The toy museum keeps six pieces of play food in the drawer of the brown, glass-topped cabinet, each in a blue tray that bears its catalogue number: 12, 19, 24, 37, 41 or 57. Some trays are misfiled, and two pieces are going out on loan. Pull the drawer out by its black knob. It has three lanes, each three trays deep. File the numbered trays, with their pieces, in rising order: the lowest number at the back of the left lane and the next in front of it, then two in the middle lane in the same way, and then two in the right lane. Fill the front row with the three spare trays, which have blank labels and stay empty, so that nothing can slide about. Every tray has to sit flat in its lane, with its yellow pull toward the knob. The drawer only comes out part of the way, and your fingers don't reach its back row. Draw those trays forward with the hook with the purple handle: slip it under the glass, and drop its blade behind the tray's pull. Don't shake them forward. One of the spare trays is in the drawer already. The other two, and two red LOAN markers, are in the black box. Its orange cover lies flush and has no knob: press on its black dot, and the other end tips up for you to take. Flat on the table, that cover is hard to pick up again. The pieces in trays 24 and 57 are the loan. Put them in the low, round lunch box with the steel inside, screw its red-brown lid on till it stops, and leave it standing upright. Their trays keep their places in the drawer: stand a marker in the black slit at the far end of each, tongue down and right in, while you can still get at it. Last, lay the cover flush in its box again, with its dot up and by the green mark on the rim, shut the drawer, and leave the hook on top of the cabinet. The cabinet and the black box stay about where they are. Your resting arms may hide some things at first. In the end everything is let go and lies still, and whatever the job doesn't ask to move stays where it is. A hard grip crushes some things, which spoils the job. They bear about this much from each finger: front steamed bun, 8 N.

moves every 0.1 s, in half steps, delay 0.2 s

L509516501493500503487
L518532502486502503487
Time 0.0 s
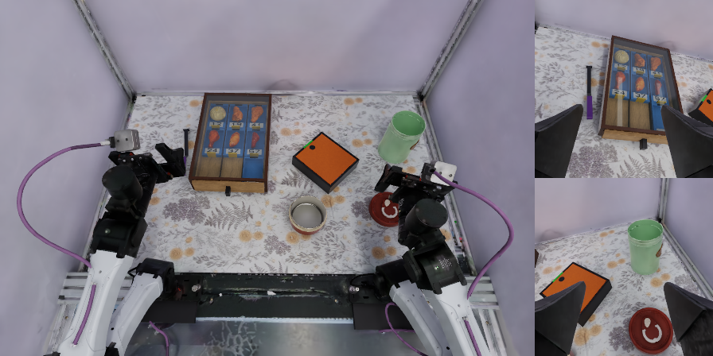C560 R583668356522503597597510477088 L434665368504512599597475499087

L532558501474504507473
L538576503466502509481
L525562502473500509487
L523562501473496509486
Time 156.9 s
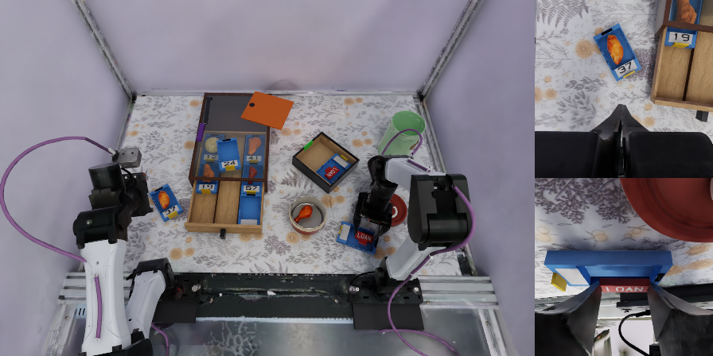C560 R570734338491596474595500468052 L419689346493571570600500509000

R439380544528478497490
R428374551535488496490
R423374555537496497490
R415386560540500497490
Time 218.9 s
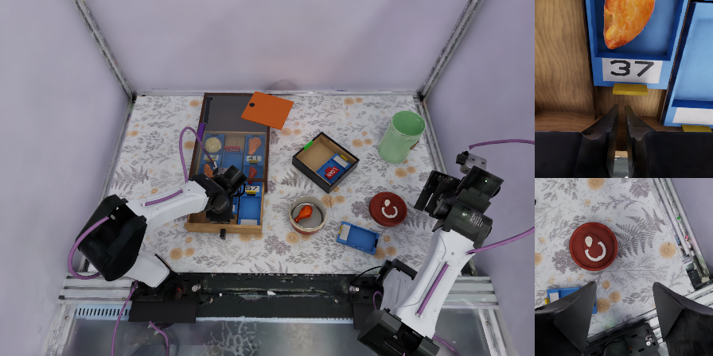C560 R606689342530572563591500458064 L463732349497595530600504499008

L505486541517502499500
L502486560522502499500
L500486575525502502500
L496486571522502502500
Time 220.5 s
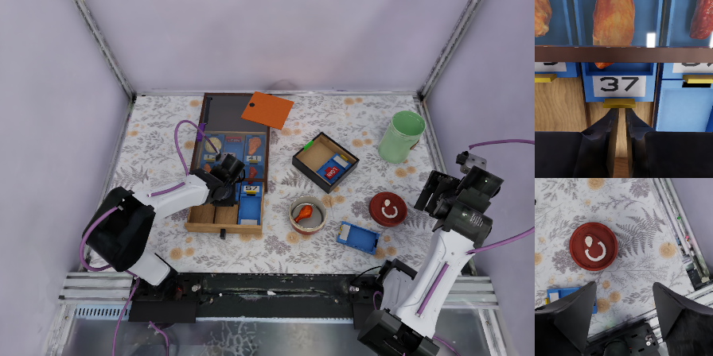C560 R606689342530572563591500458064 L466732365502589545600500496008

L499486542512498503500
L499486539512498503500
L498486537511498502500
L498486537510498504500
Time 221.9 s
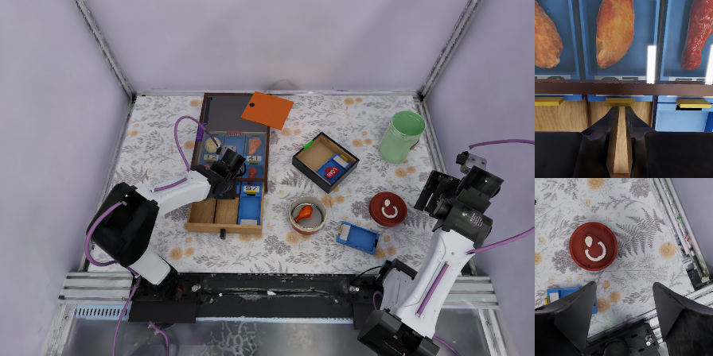C560 R606689342530572563591500458064 L466731371501586551600501497008

L509418451486500500522
L514452436473500502522
L523496415455500504532
L529520402444500507517
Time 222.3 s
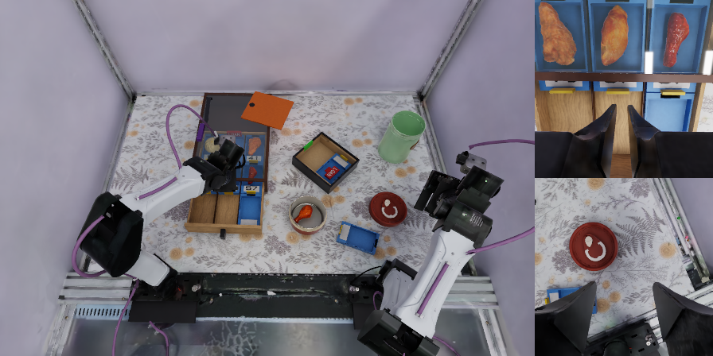C560 R606689342530572563591500458064 L468718372502584554600500497021

L539530392433500505512
L544528388432500502500
L530518403443498500500
L526514406448496500500
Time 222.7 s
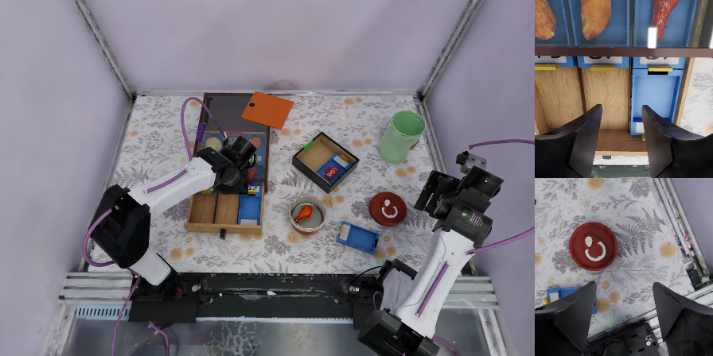C560 R606689342530572563591500458064 L473718365500592539600502496045

L523510411450496501500
L527508416452496501500
L525508419455498500500
L513502430464498501500
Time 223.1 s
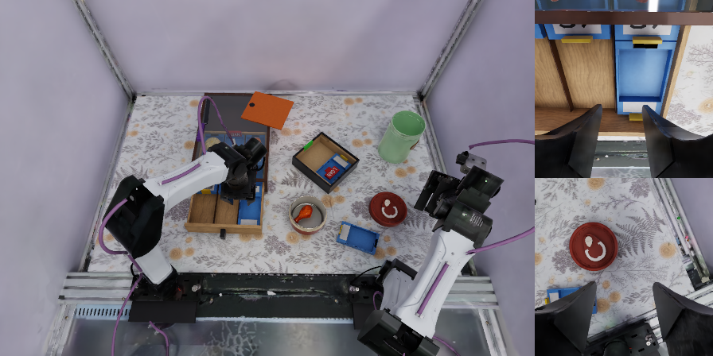C560 R606689342530572563591500458064 L478720358499598522600502496045

L510500435467498500500
L510498440468496501500
L511500441468498501500
L511500441470498502500
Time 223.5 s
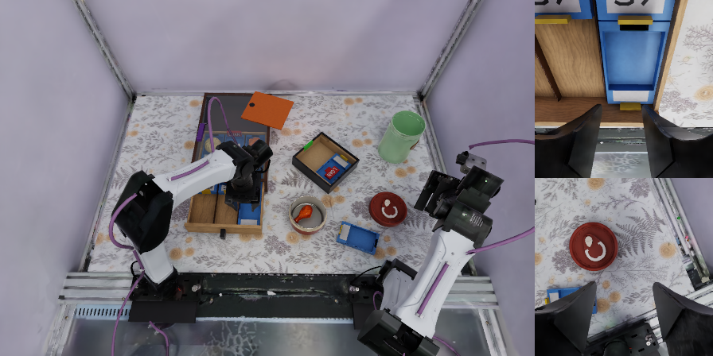C560 R606689342530572563591500458064 L481721354499599512600501496045

L510500440470498502500
L510498440470498502500
L506496445473496502500
L503496450475496503500
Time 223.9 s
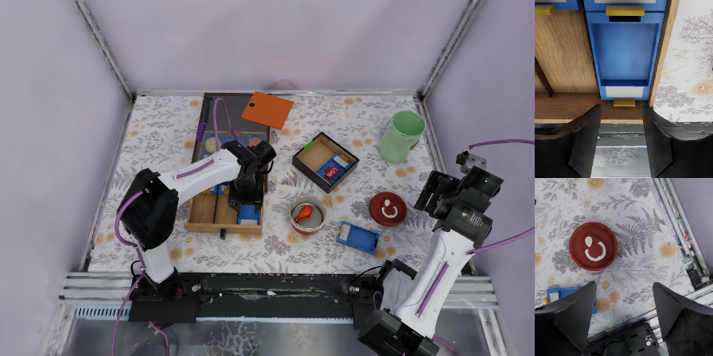C560 R606689342530572563591500458064 L483722351500600507600501496045

L500494455477496502500
L499494457479498503500
L499494457482498503500
L498494458482498503500
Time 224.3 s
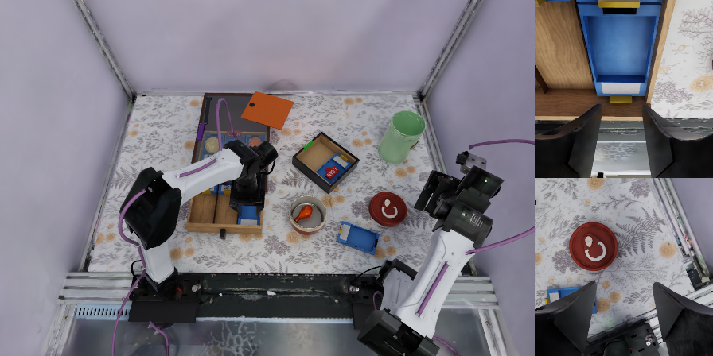C560 R606689342530572563591500458064 L484722350500600503600500496045

L497496463483498504500
L495496473486498503500
L496498483492498502500
L495500492
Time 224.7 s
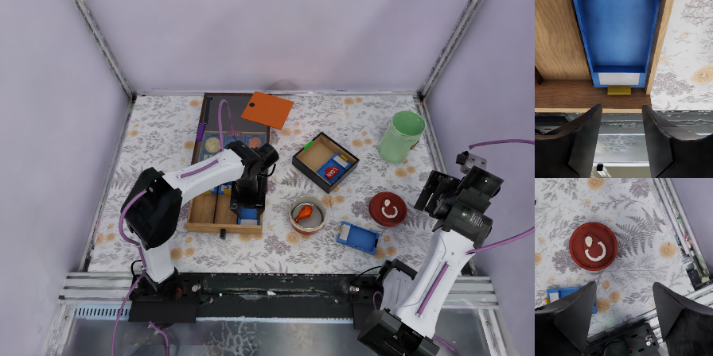C560 R606689342530572563591500458064 L484721346499600498600501497045

L498500499
hold
hold
hold
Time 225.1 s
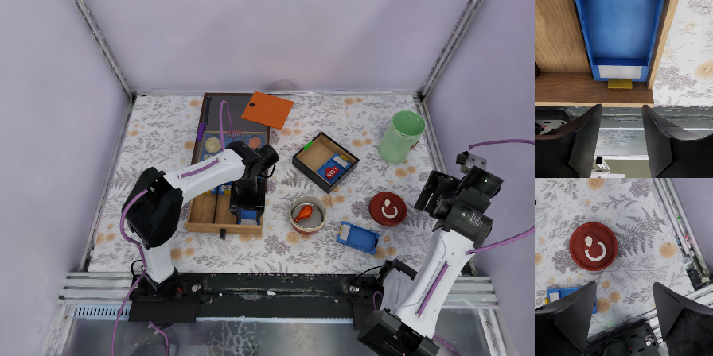C560 R606689342530572563591500458064 L484721345499600494600501497045

L497510501
L494520501
L494532501
L493542500
L496540502
L500538504
L500536504
L496538502
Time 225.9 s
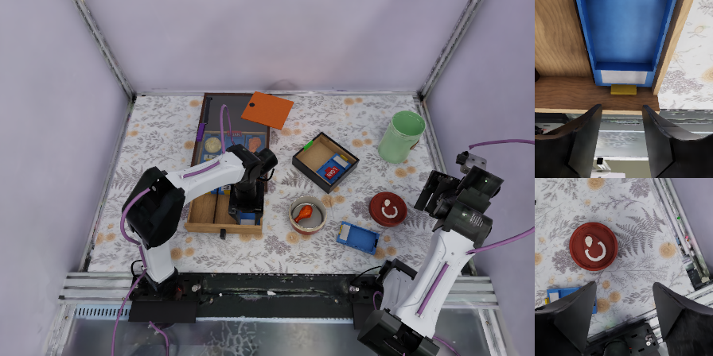C560 R606689342530572563591500458064 L483724344498600494600502498045

L496532502
L497528501
L498528496
L496526495
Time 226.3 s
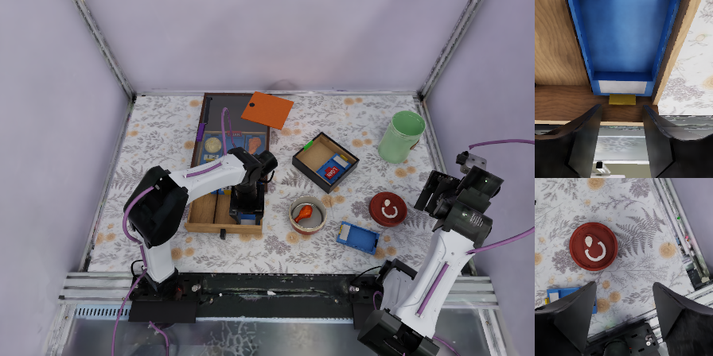C560 R606689342530572563591500458064 L483727344498600494600502497045

L498522496
L499518497
L498516496
L498516496
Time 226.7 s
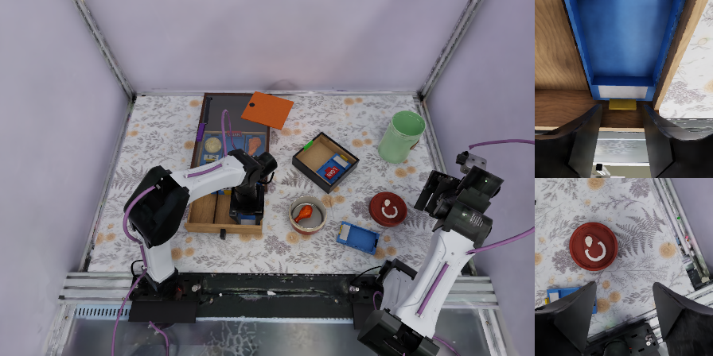C560 R606689342530572563591500458064 L483729344499600495600501498045

L497516498
L497512498
L497508498
L498504499
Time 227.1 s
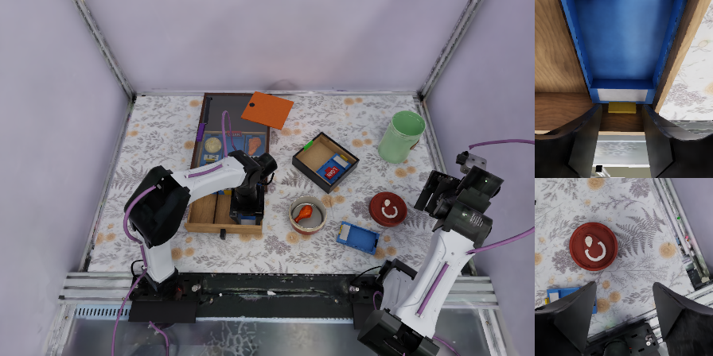C560 R606689342530572563591500458064 L483730344499600495600501497045

hold
hold
hold
L498500499500500500460
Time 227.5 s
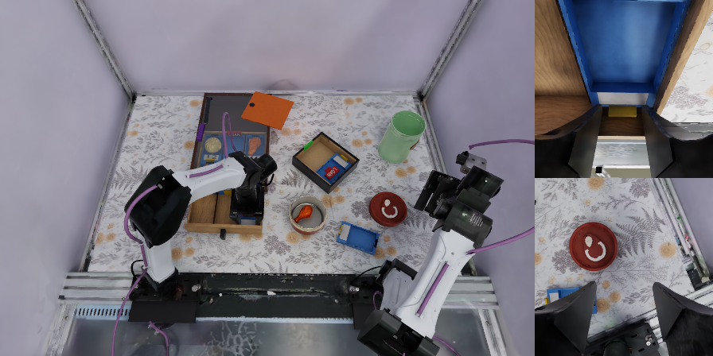C560 R606689342530572563591500458064 L483731344499600495600501497045

L498500499500500500460
L500500500500500500467
L498500499500500500472
L498500499500500500472
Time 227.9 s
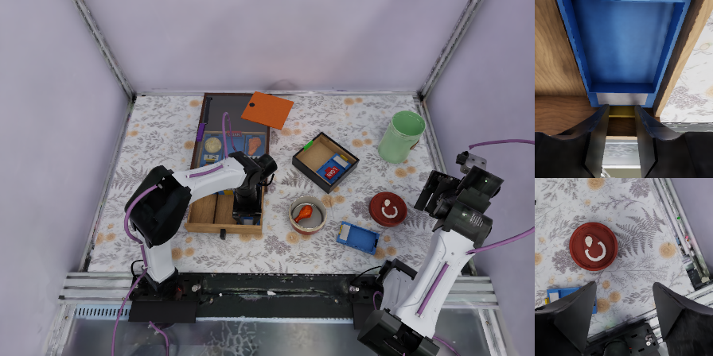C560 R606689342530572563591500458064 L483731344499600495600501497029

L498500499500500500472
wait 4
L498484499
L498470499
L501448503
L501426503
L497394505
L495370508
L466380509504490498490
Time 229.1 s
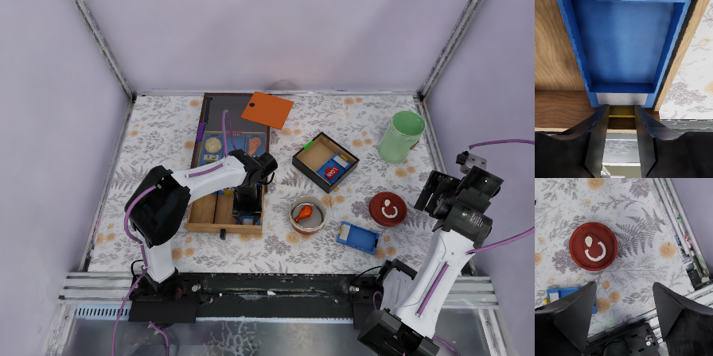C560 R606689342530572563591500458064 L483728344498600494600502497029

L435400506503484499490
L406424502500478500490
L423448499499482502490
L423464494499484502490
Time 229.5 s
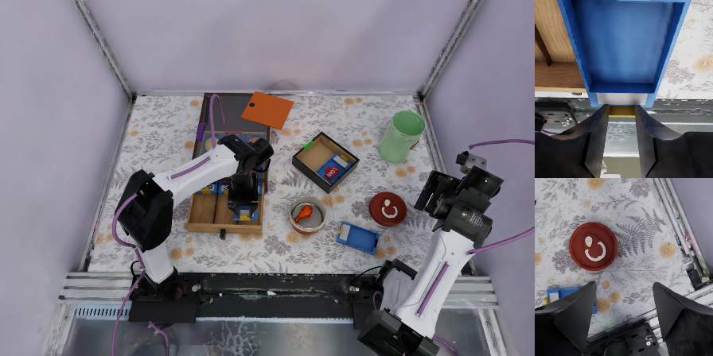C560 R606689342530572563591500458064 L479714346500600496600500503029

L421472495499484502490
L407474498500480500490
L423472501501484498490
L425474500503486499490
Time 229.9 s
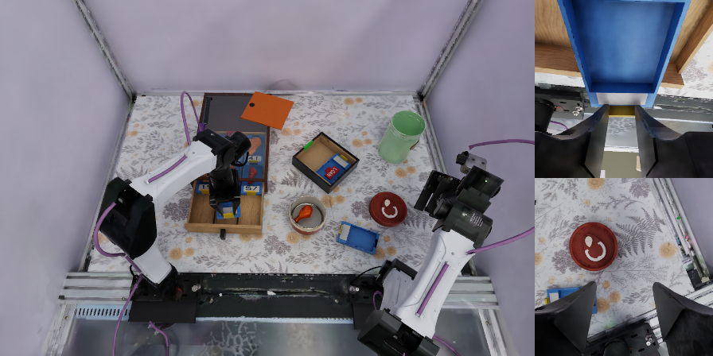C560 R606689342530572563591500458064 L468711346499600494599502515029

L423480499503486499490
L407486498502482501490
L422484500503484499490
L425488500503486499490
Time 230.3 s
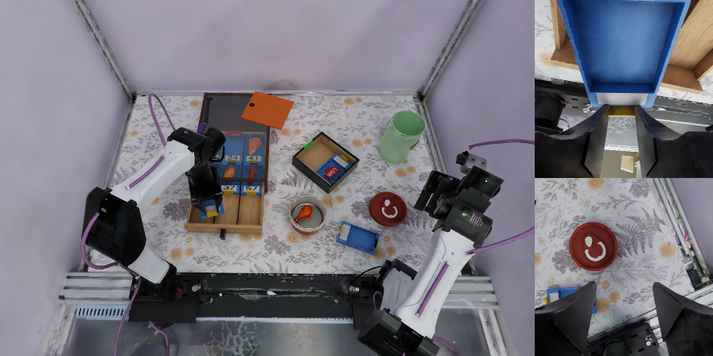C560 R606689342530572563591500458064 L456709346500600494596501527029

L422494500503488499490
L410500500502484501490
L427496504504488500490
L434510503506490502490
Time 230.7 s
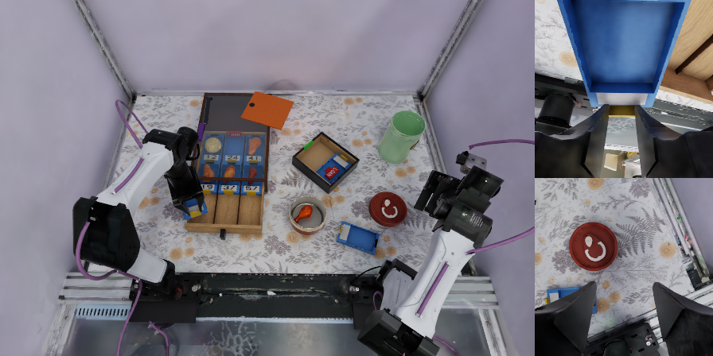C560 R606689342530572563591500458064 L444710346502600493592501538029

L435524506508492503490
L424538509508488503490
L435526516511490502490
L440534521512494503490
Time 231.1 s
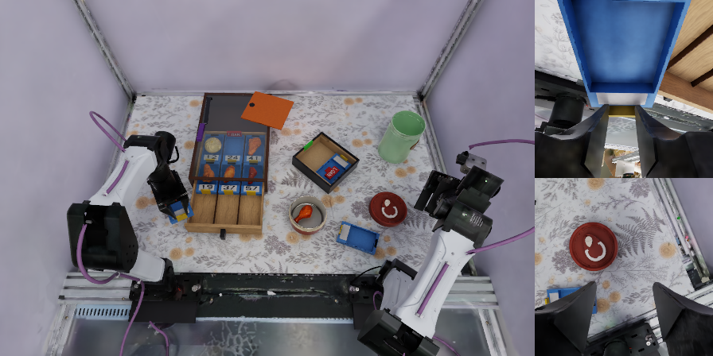C560 R606689342530572563591500458064 L433713344503599490588502548029

L443544523512494503490
L438558520510492504490
L449544520510494504490
L465544523508500505490
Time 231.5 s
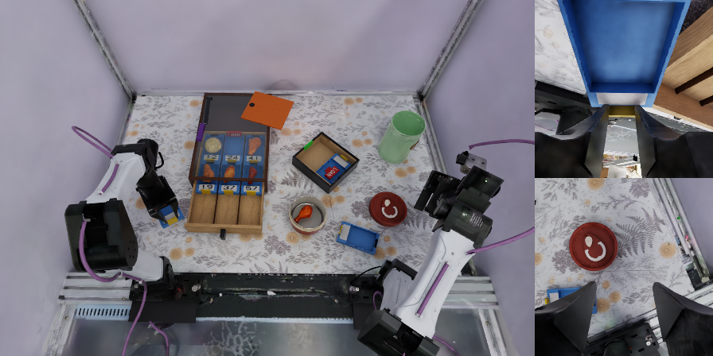C560 R606689342530572563591500458064 L425720344504600491584501555029

L475540524511504505490
L479542522508504505490
L480538520507502504490
L480524520507502504490
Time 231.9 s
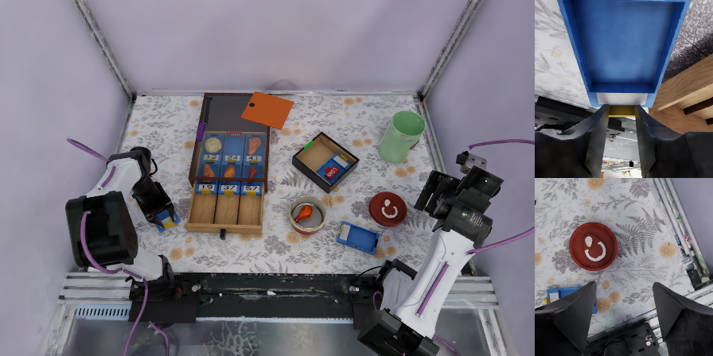C560 R606689342530572563591500458064 L421728344504600492582501557029

L481520519507502504490
L484516518507502504490
L486518515507502504490
L484518514505502503490
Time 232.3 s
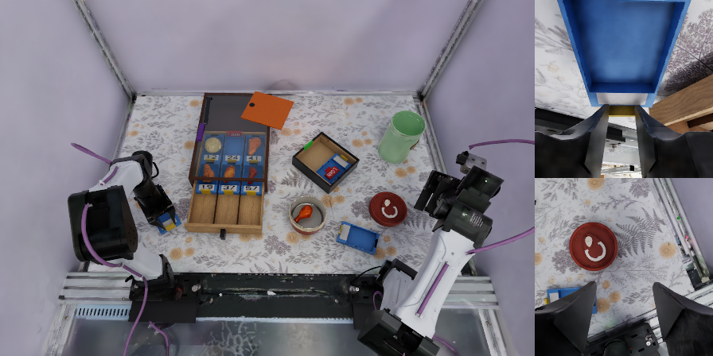C560 R606689342530572563591500458064 L421732345504600492582501557029

L484518514505502503490
L486518515505502503490
L487512513505502503490
L487506513505502503490
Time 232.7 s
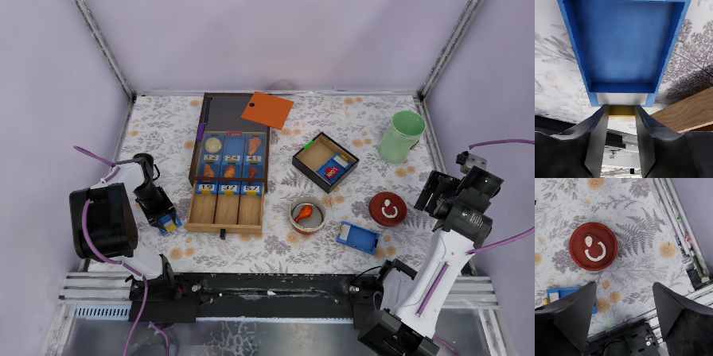C560 R606689342530572563591500458064 L421735345504600492582501557029

L487504513505502503490
L487504513505502503490
L487502513
L487502513
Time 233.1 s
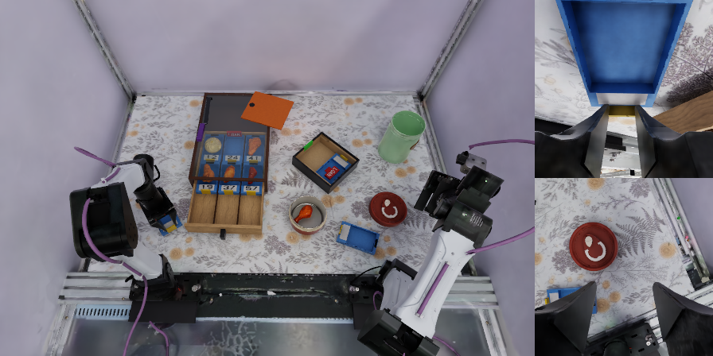C560 R606689342530572563591500458064 L421736345504600493582501557029

L488502511
L492500509
L493500507
L493500507502500504516
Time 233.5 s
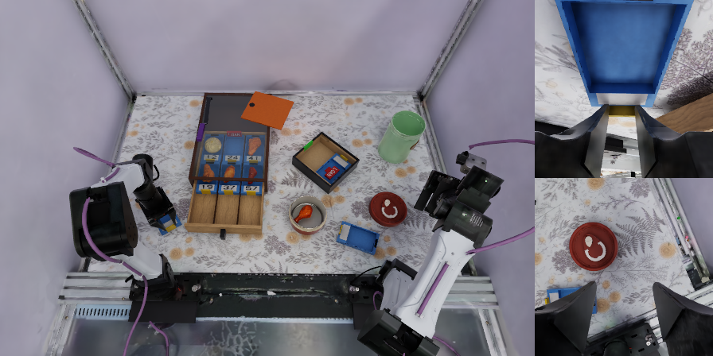C560 R606689342530572563591500458064 L420736345504600494582500557029

L493500507501500503516
L493500507501500503515
L498496503
L500496504
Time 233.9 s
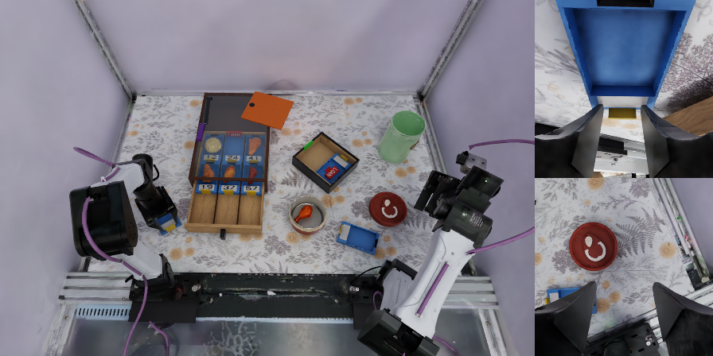C560 R606689342530572563591500458064 L419737346503600494583501556043

L498496503
L498496503
L500496504
L498496503
L501496503
L502496501
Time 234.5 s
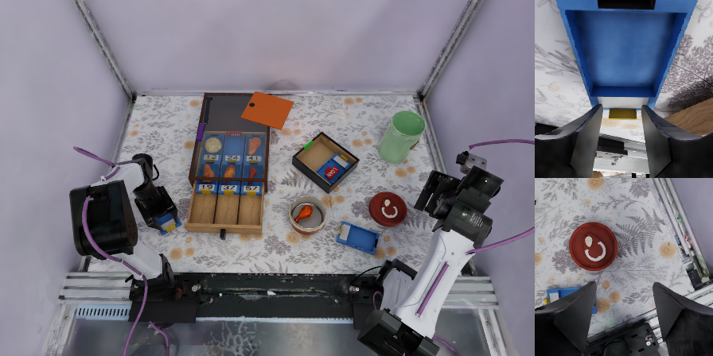C560 R606689342530572563591500458064 L419737346503600494583501556044

L503496502
L503496502
L503498502
hold
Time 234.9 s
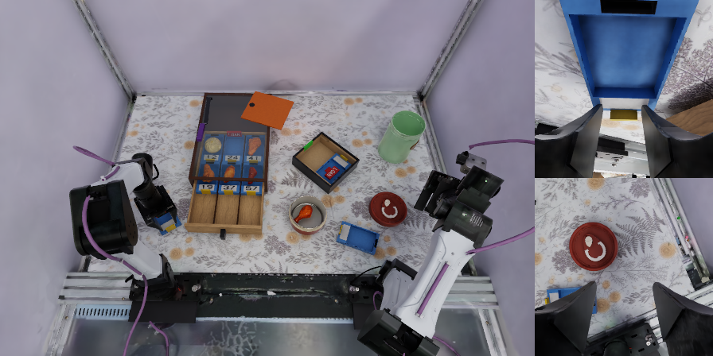C560 R606689342530572563591500458064 L418737346502600494583502556044

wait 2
L503482499
L503464499503500499500
L503458499514500509509
L503456495525500516509
L505466489534500524508
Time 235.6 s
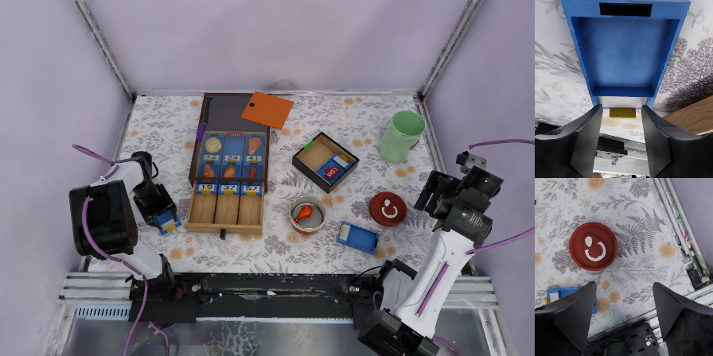C560 R606689342530572563591500458064 L418735348502600496583501556045

L503484481535498527500
L500498481534496529500
L493502493537494531500
L490500501537494531500
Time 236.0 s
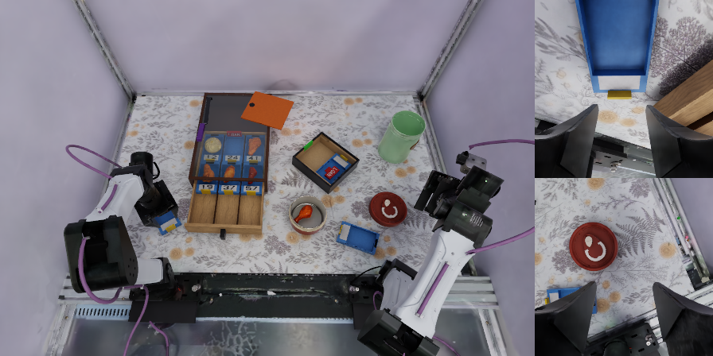C560 R606689342530572563591500458064 L420728346493599514584499555053

L488500504537494531500
L486502508526492523500
L486506508515492514500
L486508508506492509500
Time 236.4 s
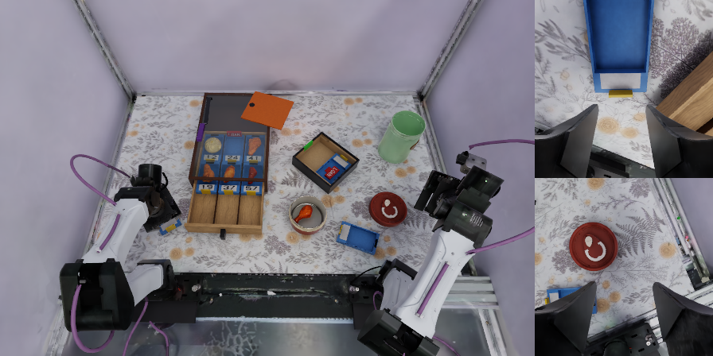C560 R606689342530572563591500458064 L420727345481593531584499554053

L489510503503494507500
L490512501501496506500
L491512499501496506500
L494512498
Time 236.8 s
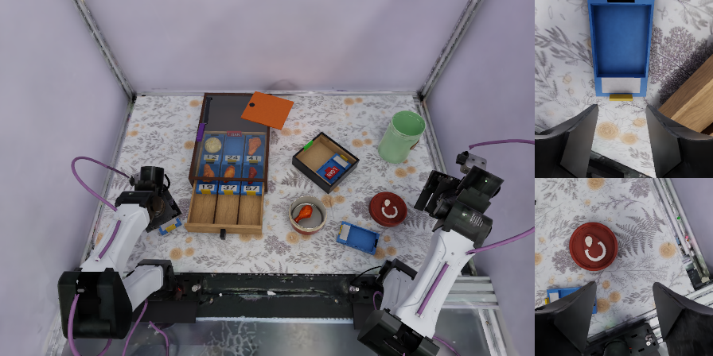C560 R606689342530572563591500458064 L420726346477591535583500555053

L496508500
hold
hold
hold
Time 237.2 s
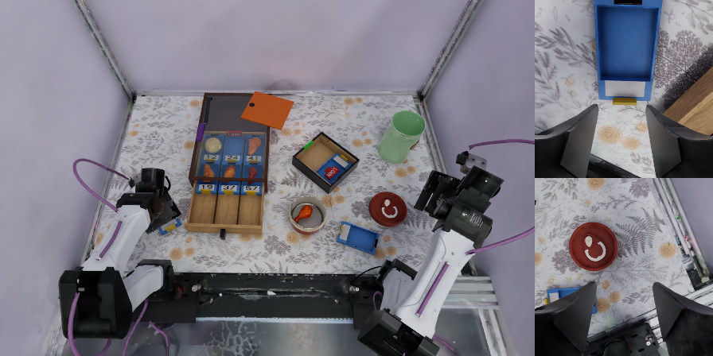C560 R606689342530572563591500458064 L419728346475590535582501557053

hold
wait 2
L505512496
L509520494
L508522495
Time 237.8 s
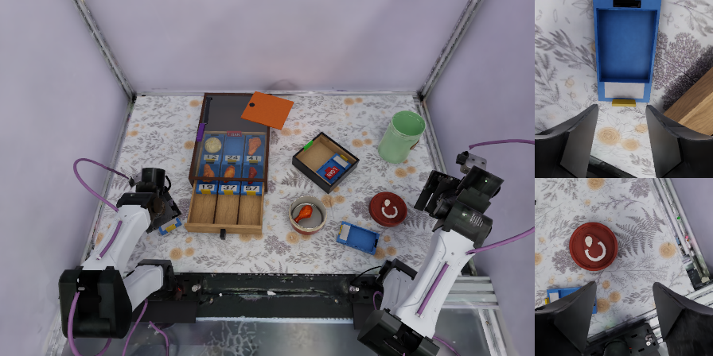C560 R606689342530572563591500458064 L419728346474590535582501557053

L504518500
L500514504
L500516504503500499500
L500514504
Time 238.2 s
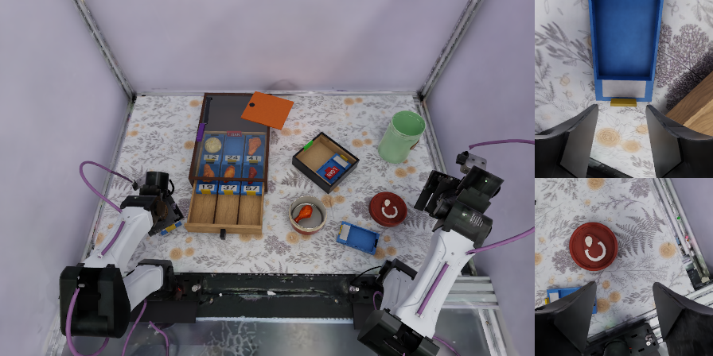C560 R606689342530572563591500458064 L420731345475591534583502556053

L501514506
L500514507
L500510507
L501504506
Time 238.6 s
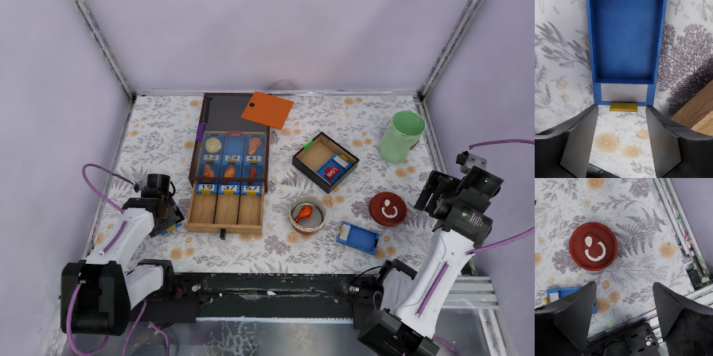C560 R606689342530572563591500458064 L420734345475591534583502556053

L501500506
L500498504
hold
hold
